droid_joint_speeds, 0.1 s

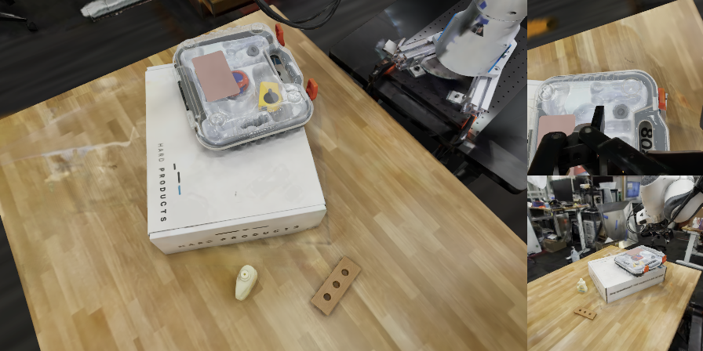R joints -20 -9 3 -141 -48 130 -52, 423 -249 300, -6 -59 -81, -92 35 -19, 85. Camera 807 147 650, -30 -35 -89, -76 65 0

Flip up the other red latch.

done
